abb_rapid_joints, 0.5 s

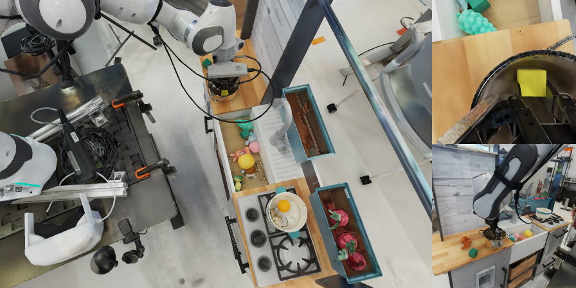R joints 33 73 -24 -73 9 134 -56, 665 127 28, -3 -30 -95, -96 28 -6, 29. Camera 450 -341 883, 11 30 -95, 93 -35 0
MoveAbsJ [32.6,73.0,-23.8,-72.7,9.2,133.8,-56.1], vmax, fine, tool0;
g_MoveTo 29.5;

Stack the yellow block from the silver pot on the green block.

MoveAbsJ [35.2,66.8,-24.9,-77.8,9.0,132.0,-56.3], vmax, fine, tool0;
g_MoveTo 0.5;
